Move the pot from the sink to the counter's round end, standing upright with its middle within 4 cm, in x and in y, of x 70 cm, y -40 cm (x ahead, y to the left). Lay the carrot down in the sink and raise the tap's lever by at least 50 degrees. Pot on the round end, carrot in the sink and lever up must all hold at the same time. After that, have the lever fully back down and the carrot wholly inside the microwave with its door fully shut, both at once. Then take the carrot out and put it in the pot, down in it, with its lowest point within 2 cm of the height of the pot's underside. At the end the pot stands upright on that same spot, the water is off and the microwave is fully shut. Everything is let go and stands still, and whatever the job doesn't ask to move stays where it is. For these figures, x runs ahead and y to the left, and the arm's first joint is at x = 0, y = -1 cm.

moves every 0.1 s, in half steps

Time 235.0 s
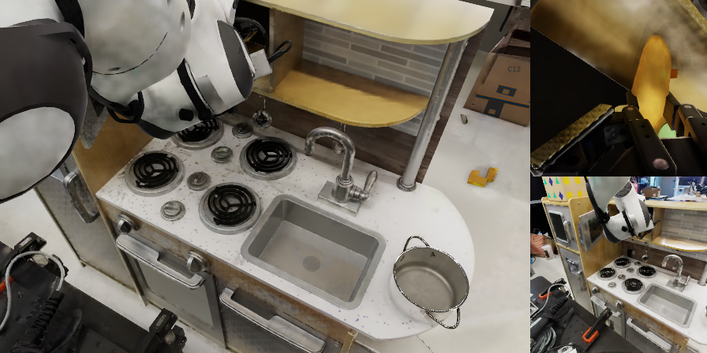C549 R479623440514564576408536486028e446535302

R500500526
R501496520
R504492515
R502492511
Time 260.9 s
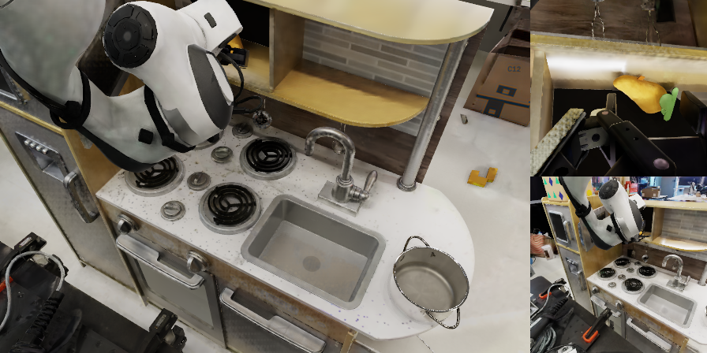C549 R477619424519560578403499525063e427520308

R495514532505488497500e539530496
R499512530505488497500
R506512525503492496500
R503510521501492494500
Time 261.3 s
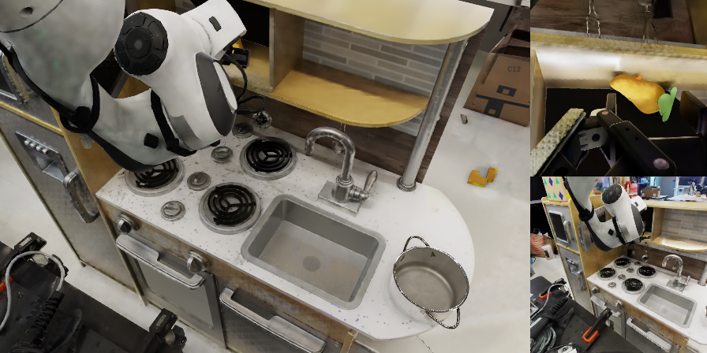C549 R477620426517558580403498522063e431523308

R497508518501492494500
R493506515499492496500
R492504513499494496500e513508496
R492504511499494496500
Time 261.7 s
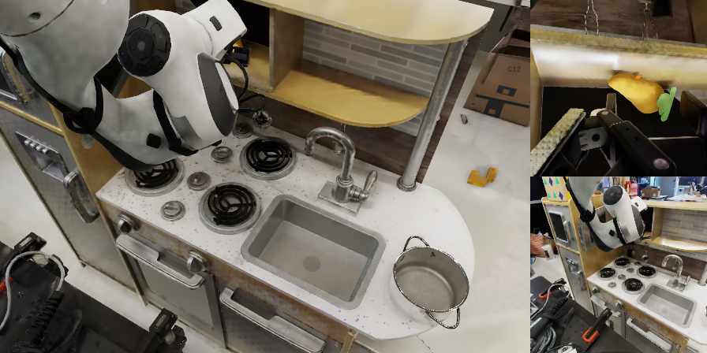C549 R477620428516557581402498521063e431524308

R497506508
R501506504
R502506502
hold
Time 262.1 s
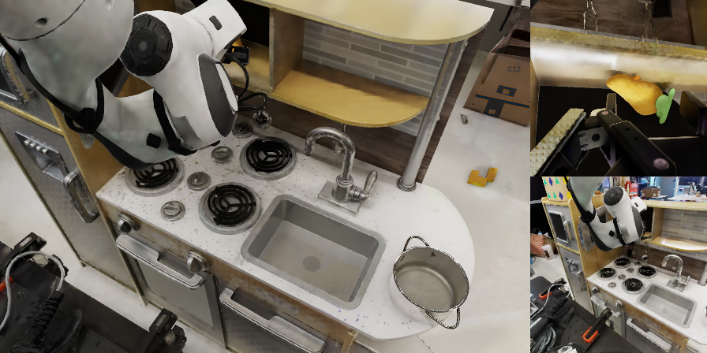C549 R477620429516557580402500519063e433525307

hold
hold
hold
hold
R502498514489502494500
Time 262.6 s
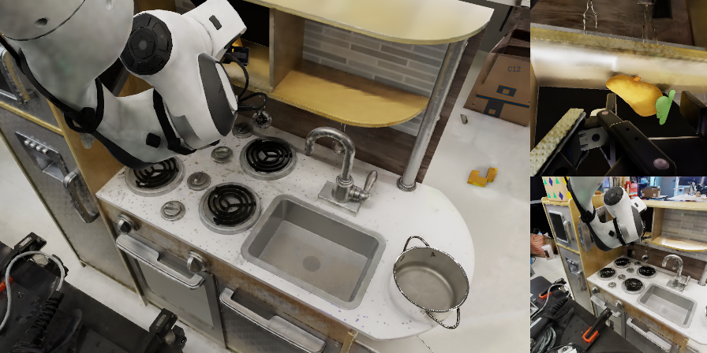C549 R477621429516558580402500520063e432525307

R503498529478502486500
R503496545469502479500
R499490553466502474500
R501496553475500480500
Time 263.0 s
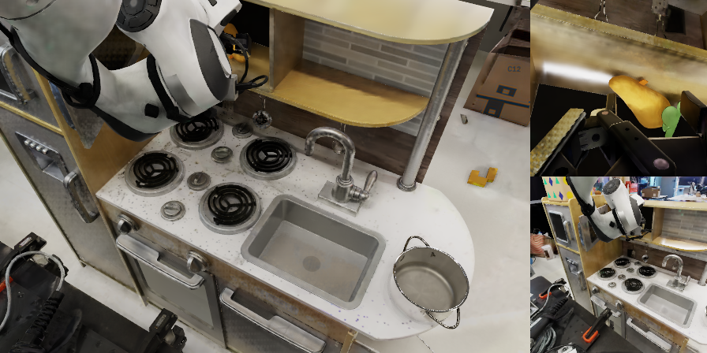C549 R478622435523567570403512520063e431525308

R502508549484500487500
R508520540493500495500
R513530533
R514532525
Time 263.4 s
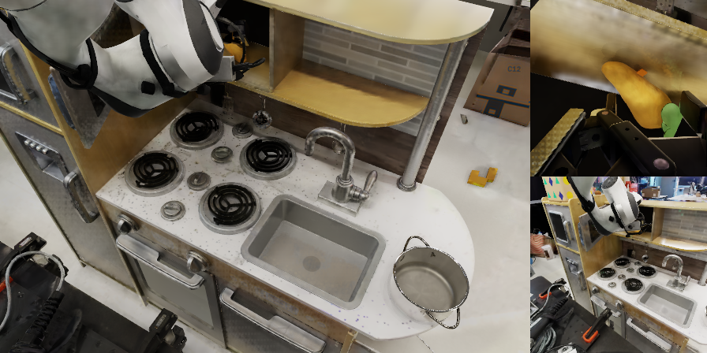C549 R478624440526570566403517520063e431527310

R513526520
R507516517
R502508514
R498502510500498498460
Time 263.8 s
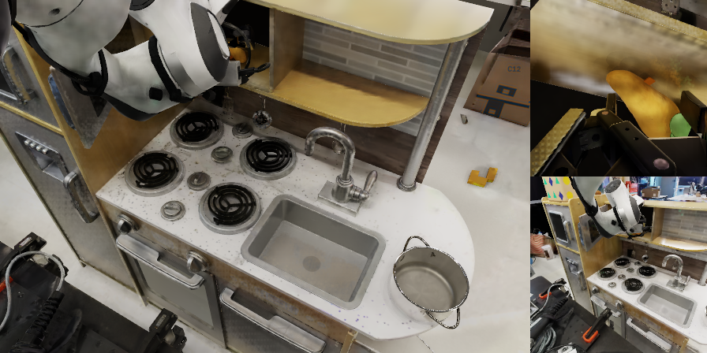C549 R480626442526570567403517520061e433531310

R497502508500498498460
R495502505500498498460
R495502503500500500460
R495504503500500500460
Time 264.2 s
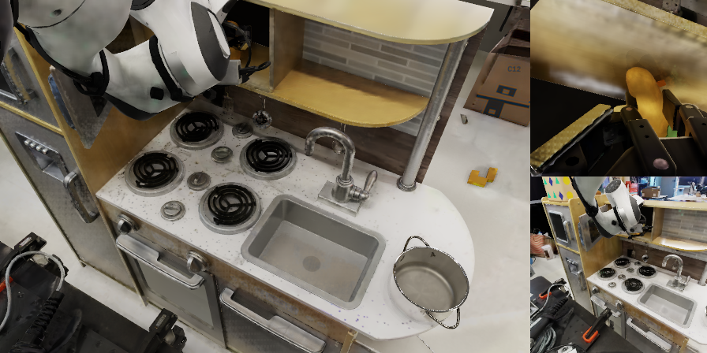C549 R480626442526570567403517519026e433531311

R496502501500500500470
R496502501500500500477
R498500502500500500477
R498500500500500500478
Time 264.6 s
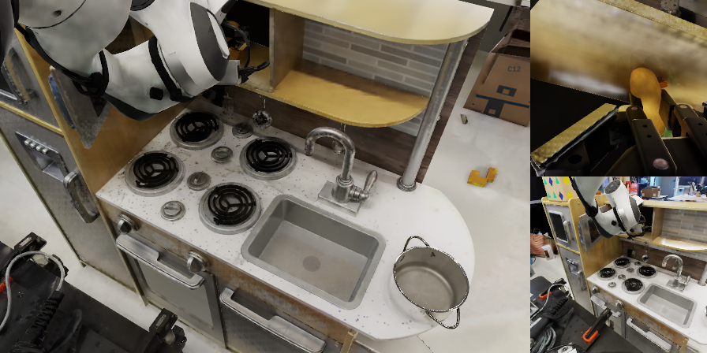C549 R479626443525570567403517519022e432531311

hold
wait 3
R490486476
R479470452
R470466424500504500490
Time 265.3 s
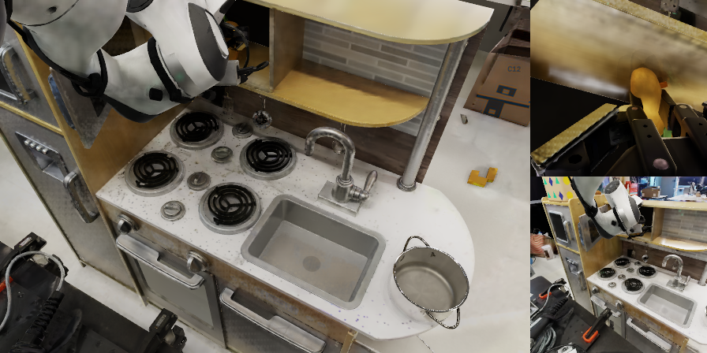C549 R479626441526569567403519518022e430530311

R464464399498508502490
R462462386498510502490
R465462377494522501490
R472464372492532499490
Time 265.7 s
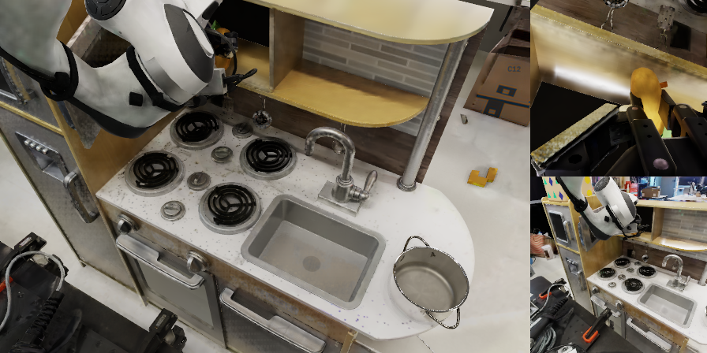C549 R476623430531570565405523521021e417520312

R473468382492534499490
R477474381490536496490
R488480376490540496490
R500488389490536498490
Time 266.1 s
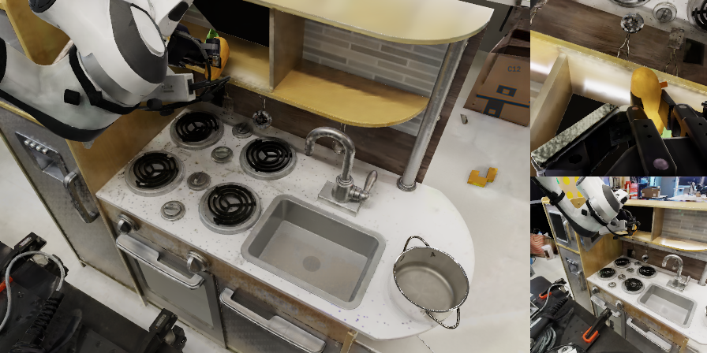C549 R473620417544571555410530533021e398513313

R511496386481526503490
R521502384474518510490
R528498391474512512490
R532494392469504513490
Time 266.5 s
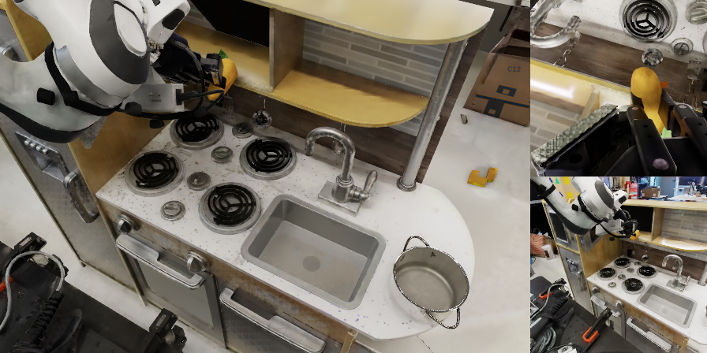C549 R477622404549577542414534538021e395508309

R529494399469500515490
R523494409469498515490
R509490431478496513490
R502490439482496511490e530462450
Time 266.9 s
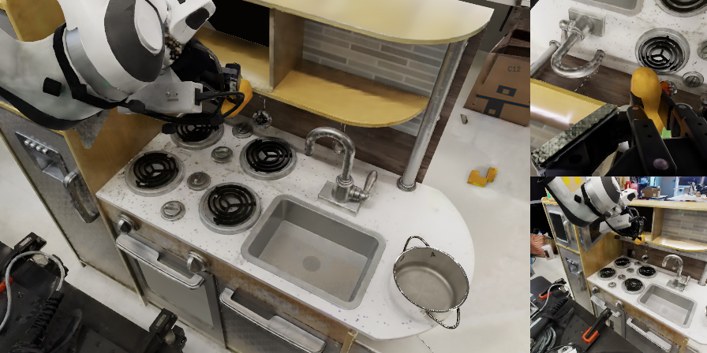C549 R483622394546584530413535535021e405501301

R497496447482496509490e519470459
R494502448482496509490
R496502453486498510490
R497500457488498510490
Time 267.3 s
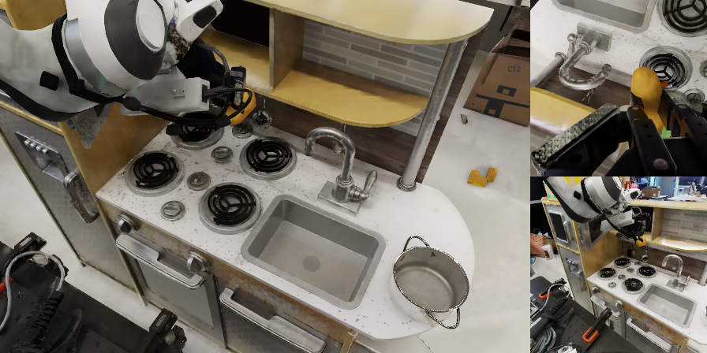C549 R485622389544586524412537530021e407500299

R497498459490500511490
R496498463490500509490
R494498465492500509490
R493498466492500509490
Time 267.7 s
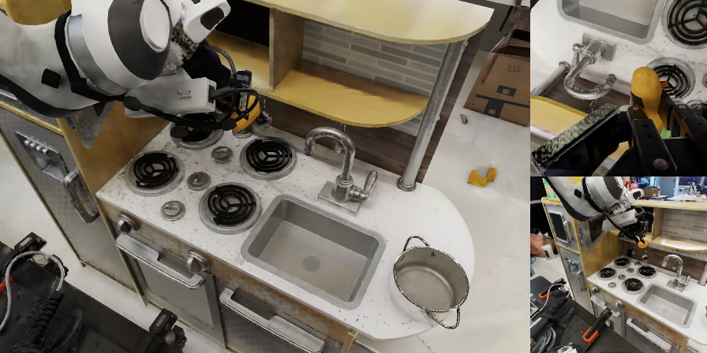C549 R487623385543588520412537529020e409499297

R491498470494500509490
R490496476496500510490
R487494480497500508490
R486494484499500508490
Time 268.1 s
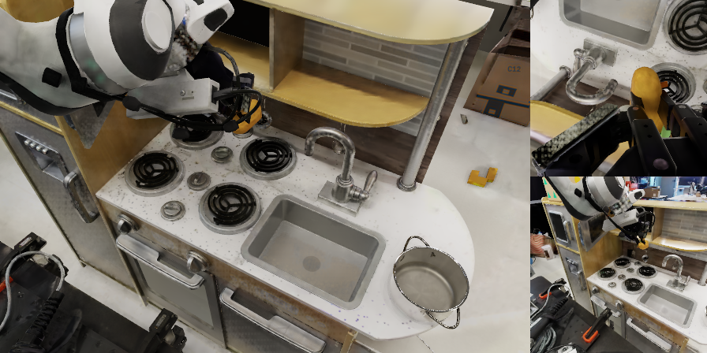C549 R487623384543589518411537528020e409498297

R486494484499500506490
R486496486499500506490
R488496486499500506490
R490496488
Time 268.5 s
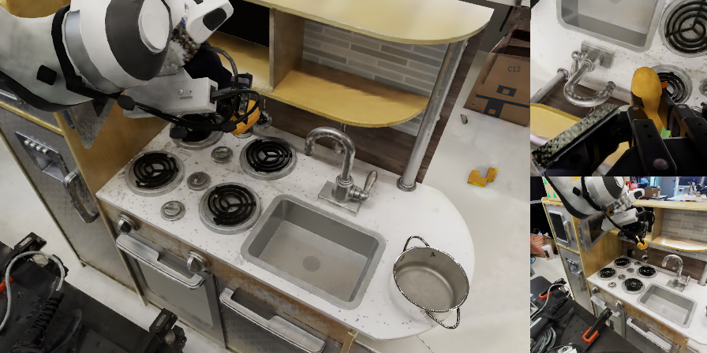C549 R486623383541590517411535528020e410498295

R493498491
R497498493
R500502498
hold
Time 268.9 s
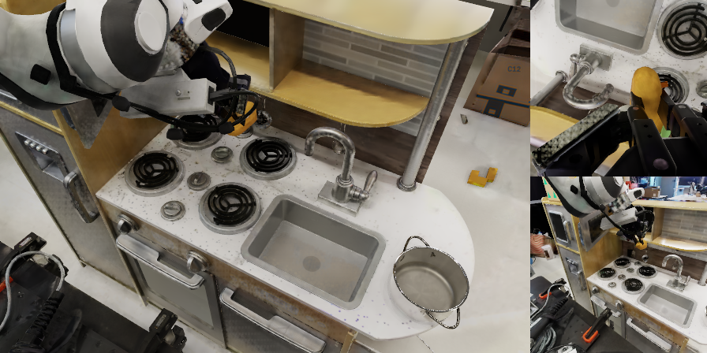C549 R485622382540590517410534528020e410497294

R501502504
R501502504
R504502503
R504502503
R504502503
R504502503
R504502503
R504502503
R504502503
R504502503
R504502503
R504502503
R504502503
R503502505
R503500505
hold
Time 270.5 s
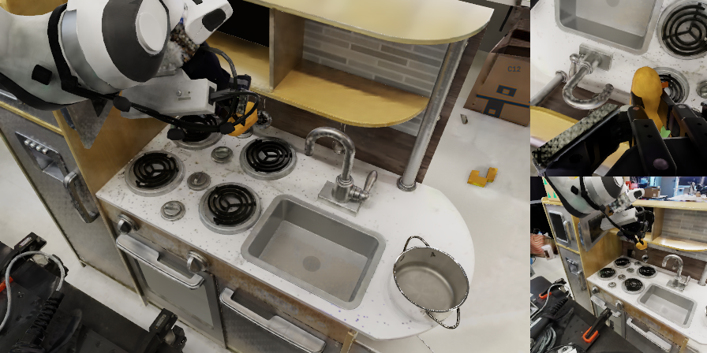C549 R486622382540590517410535528020e410497294

hold
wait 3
R504500499e502500500
R521502497498500500490e507506505
R543506495494498497490e514514510
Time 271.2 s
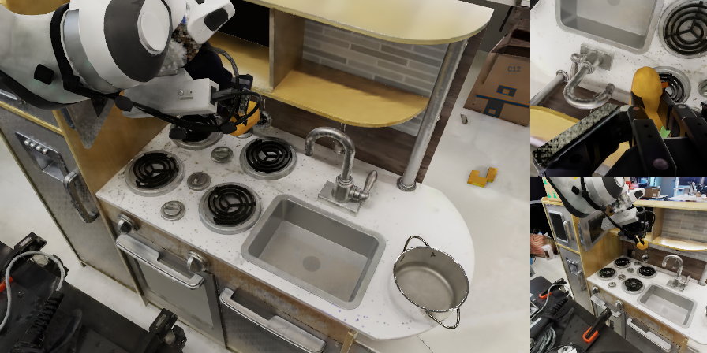C549 R487622382540590517411535528020e410497295

R572510492490496496490e523522520
R597516488487496496490e534534528
R620522483485494495490e543544533
R637528480482494497490e553556537
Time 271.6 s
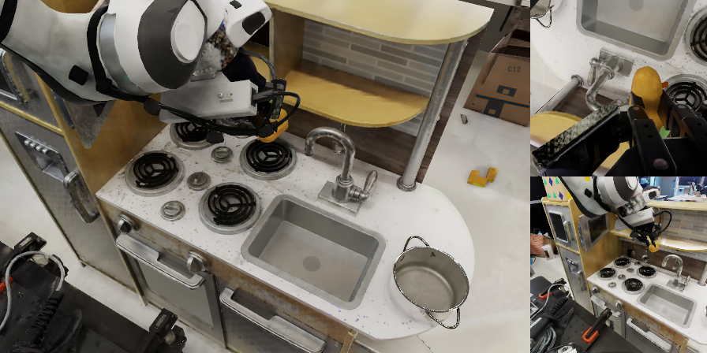C549 R501624379541590513411538525020e415501298

R648536474480492497490e563566539
R657544469478490498490e571576538
R660552463479488503490e580584533
R659560457481486505490e585592528
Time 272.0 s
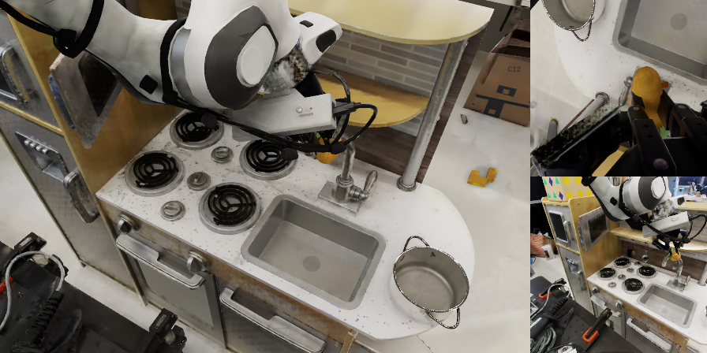C549 R525629371541591505410540518020e425511302

R656566453483482507490e590598521
R648572449484480510490e591604511
R641576446486480512490e593608503
R631578444490478514490e590610494
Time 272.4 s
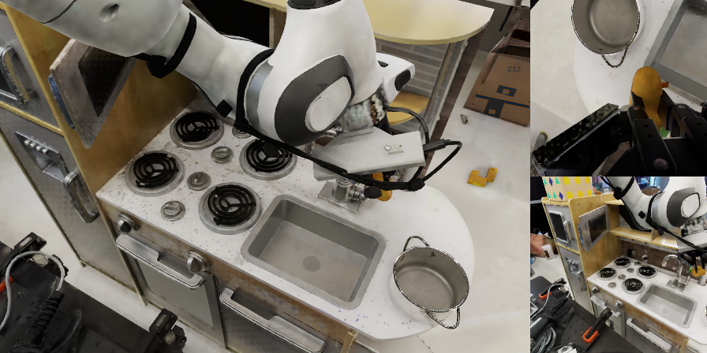C549 R547640359536593500407536508019e437524303

R621578445491476515490e587610486
R610578447496476513490e582608479
R597576451500476512490e576604472
R584570455502476512490e566598468
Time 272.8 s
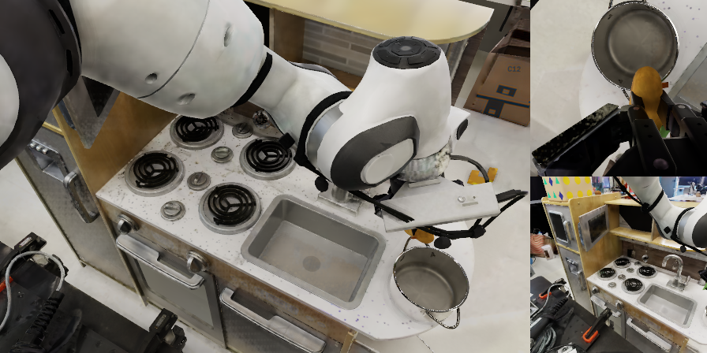C549 R562651347529596500404529497019e449537300

R572564459504476511490e558590467
R560554467505478509490e548580467
R548544478507482507490e539570470
R536532488505484505490e530556477
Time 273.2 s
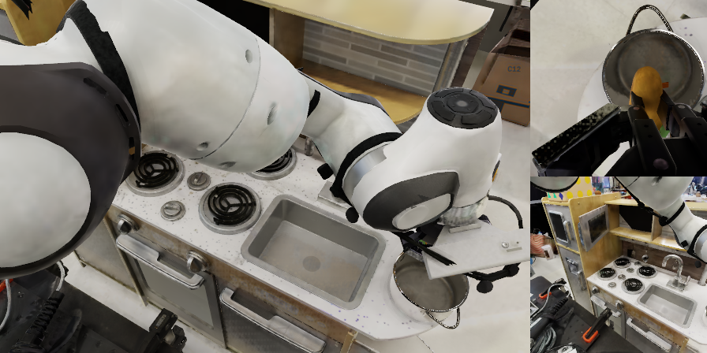C549 R570660339524597504404525489019e456547296

R525520498506488503490e519540483
R515508507504492503490e512526490
R508500511
R504496513
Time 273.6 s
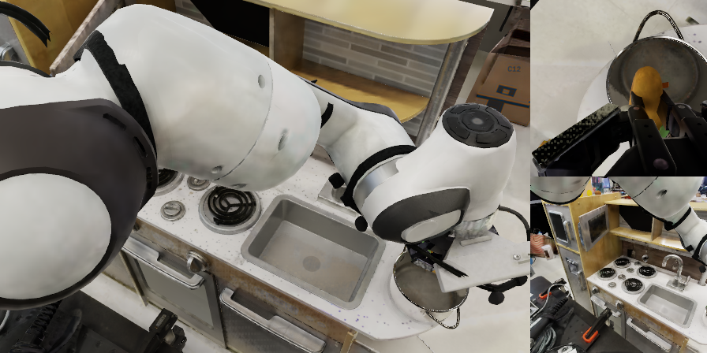C549 R573662338523597506404524486019e457551294

R504494511
R503496507
R503498505
hold
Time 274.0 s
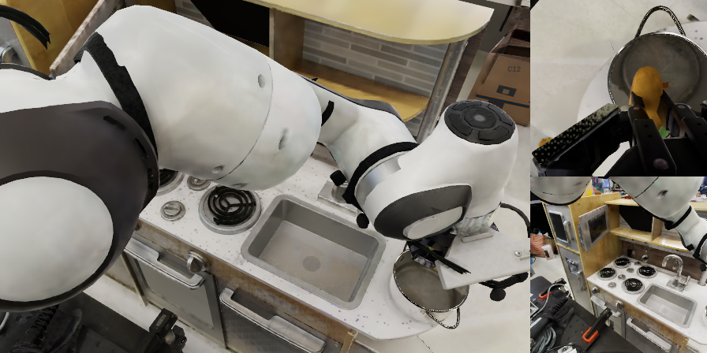C549 R573662339523597507404524485019e458552294

hold
hold
hold
hold
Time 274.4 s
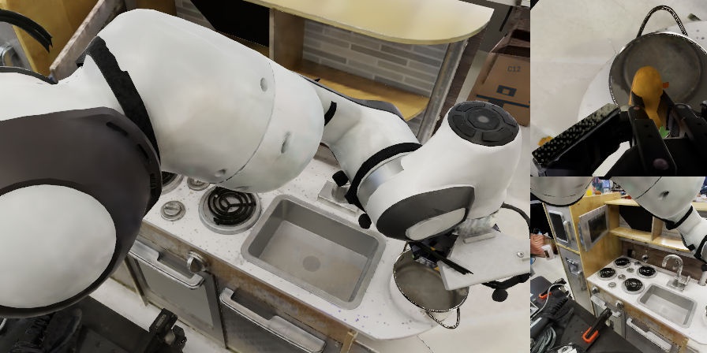C549 R573662339523597507404524485019e458553294

hold
R498522500
R498544500
R500562500
R502566500
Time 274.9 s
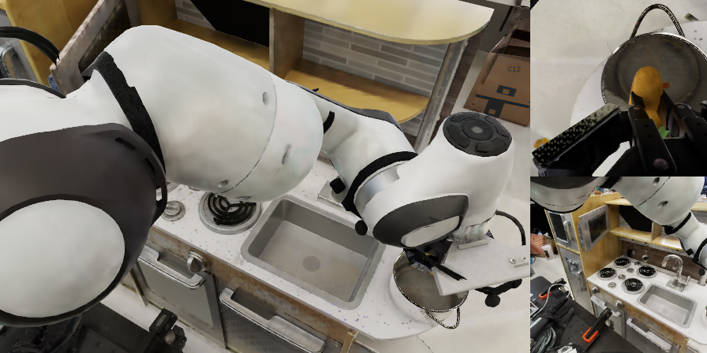C549 R572667339521597507404522485019e458556293

R506560501
R510542502
R513532504501502494490
R513522506503502494490
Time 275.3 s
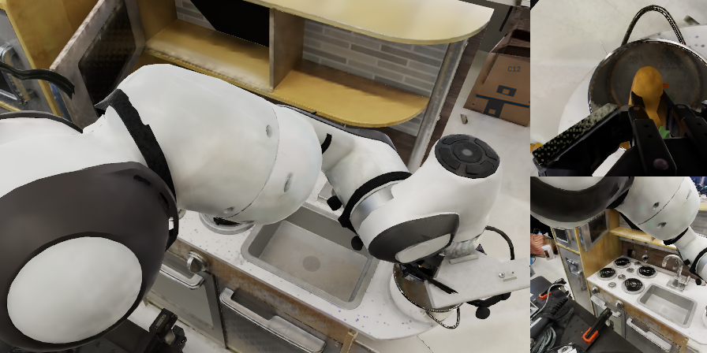C549 R571675339521598507404521484019e459563292

R513520506503504494490
R511518506503504494490
R512518504501504494490
R512518504501504494490
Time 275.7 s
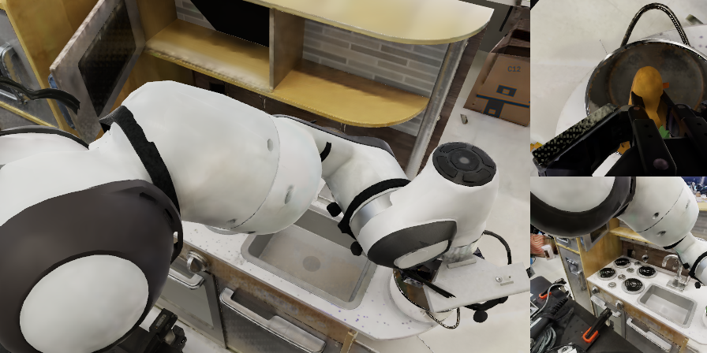C549 R572678339521598507404522483019e459566292

R510518504501504494490
R510514504501504494490
R510508504501504496490
R508508501501504496490
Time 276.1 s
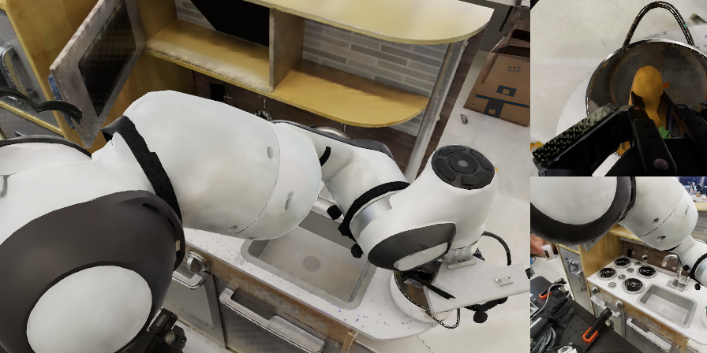C549 R572679339521597508404522483019e459568291

R506508501501504496490
R504508499501506496490
R502508498501506496490
R502508500
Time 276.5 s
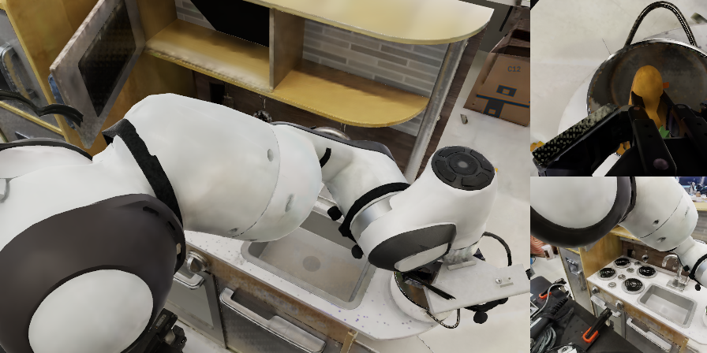C549 R573679340522597508404523484019e460568291

R502506500
R500506498
R498506498
R496504497
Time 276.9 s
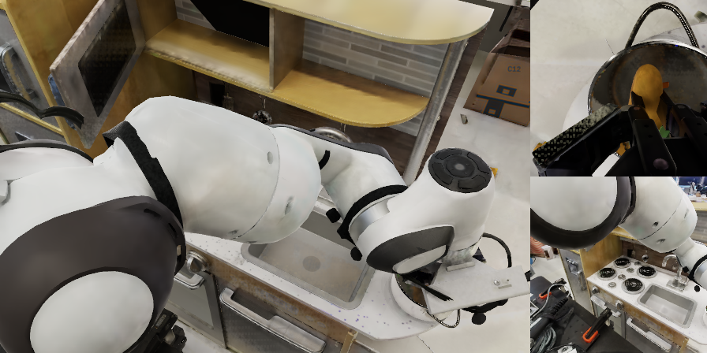C549 R574679340523597508404524486019e460569291

R496504497
R494504499
R494502499
R494502499
R494502499
R494502499498498502525
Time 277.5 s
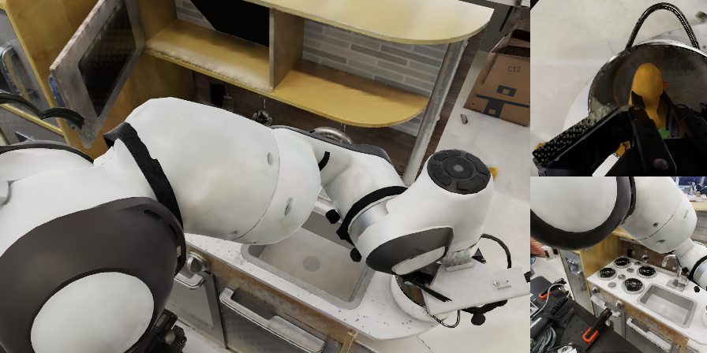C549 R574680340524597508404525486019e459569291

R494502499498498502525
R494500499498498502525
R498496500498498502516
R506486499498500500507
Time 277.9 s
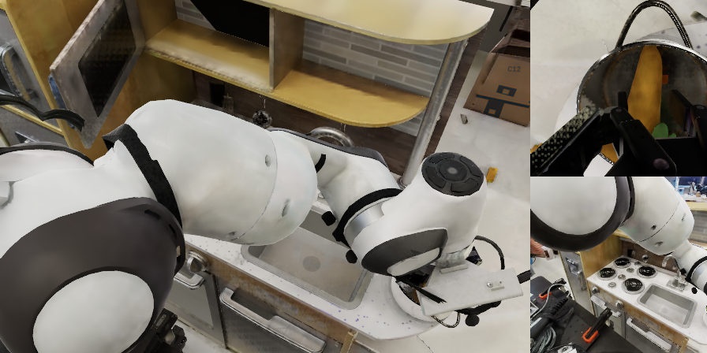C549 R572682340523597508404524485044e459570292

R509484497
R509484497
R507486497
R505488497
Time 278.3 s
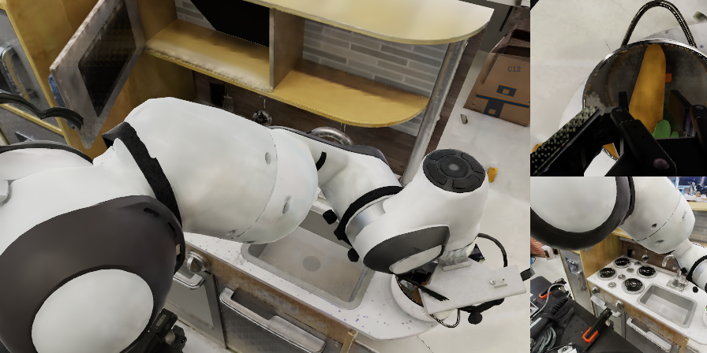C549 R573680340524597507404525485043e459569292

R503494496
R499500496
R496502497
R498468498
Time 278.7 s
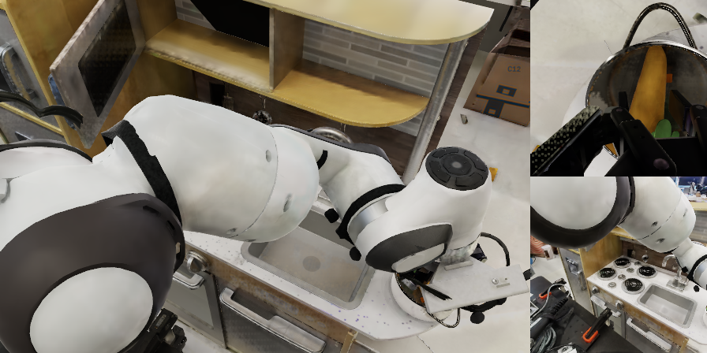C549 R573679340524597507404524485043e459568292

R498434500
R486390502
R467360501500502502500
R424362506503514505500
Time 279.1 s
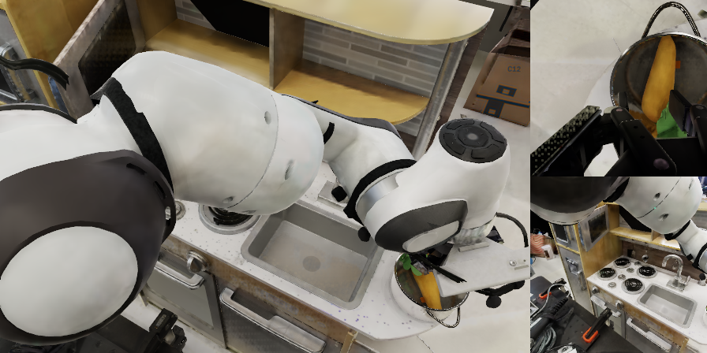C549 R575665341525596508404526487043e458557294

R383374509505526507500
R348394510507536505500
R372434503508528503500
R366442500508532501500
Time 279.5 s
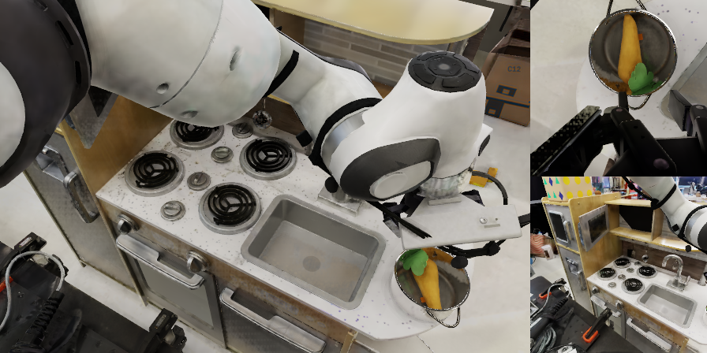C549 R561649345524597506403524501043e448535299

R365440496510536502500
R359428497512540500500
R347414505514542500500
R342408511514544498500
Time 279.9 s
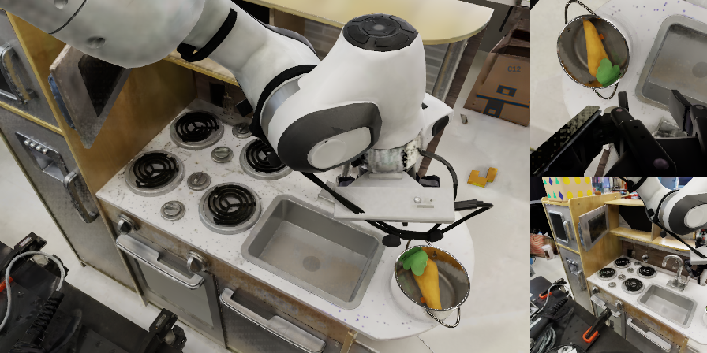C549 R543640347524597504405523520043e435520302

R340406510514544498500
R340408510516544499500
R359422505514538498500
R378434502512534498500
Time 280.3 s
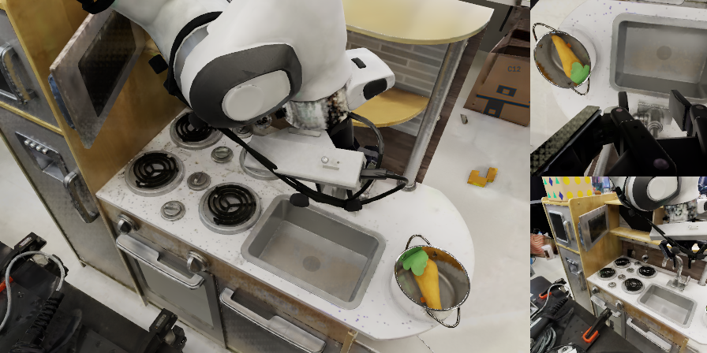C549 R522627351525597504411521541043e417506301

R395442499511530498500
R428456496509522497500
R431458499509520495500
R431456503509520495500
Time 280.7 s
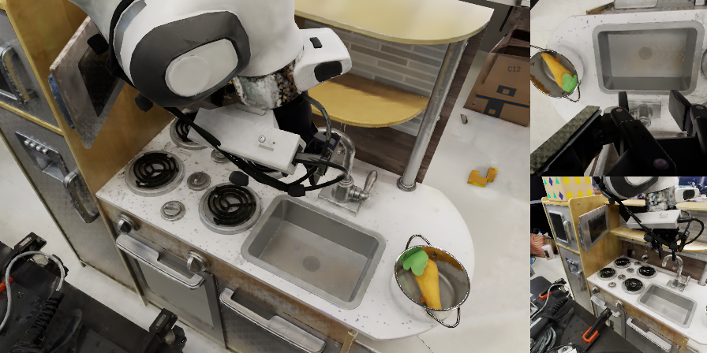C549 R509621352525597504417519553043e407499298

R422450507509522495500
R432456509509518497500
R427456512511518498500
R423456510510520500500
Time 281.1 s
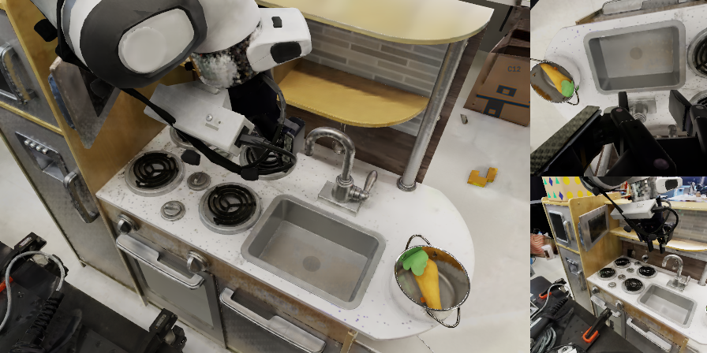C549 R500615353527596503424519562043e399494293

R417452511510522500500
R427460510508516499500
R423460512508518501500
R421460511510520502500
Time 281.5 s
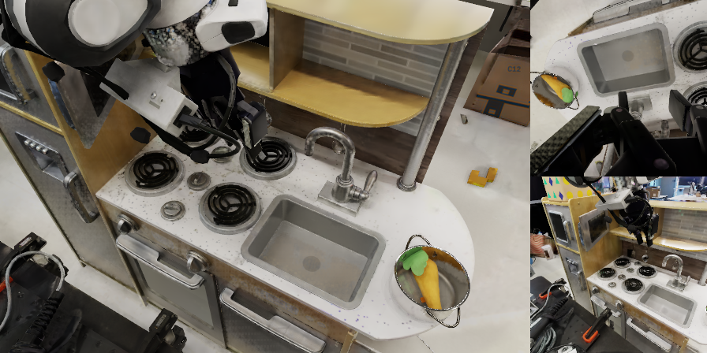C549 R489609355528596503432518571043e392490288

R417454515510522502500
R429462515510516502500
R426464518510516502500
R424462518510518502500
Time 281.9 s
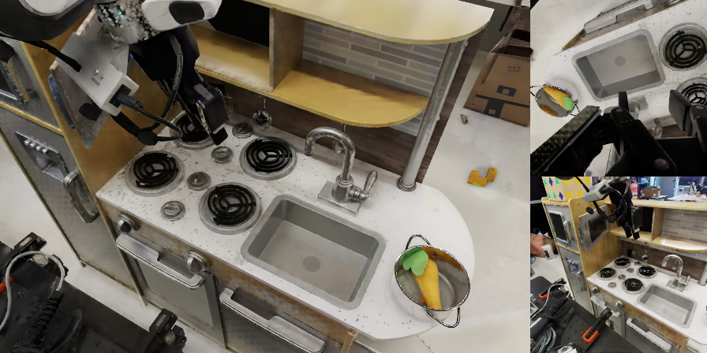C549 R478604356528596503440515578043e385487281

R418456519510522502500
R434462520508516499500
R434460522508518499500
R434458520509520497500
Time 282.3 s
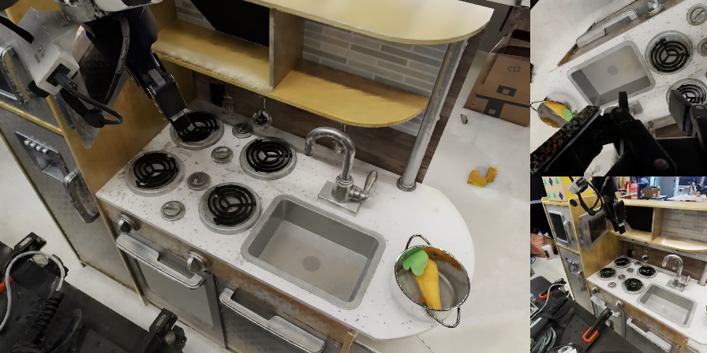C549 R466599358526597502448512584043e378486276

R427450523509524495500
R440454523507520495500
R437450524507520493500
R435446524509522493500
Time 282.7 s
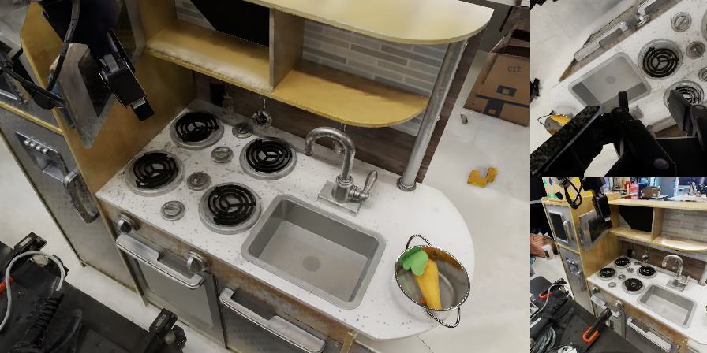C549 R455595360525597501457510590043e369487274

R427440527509524493500
R441446527509518493500
R436448532510518491500
R431448535511520494500
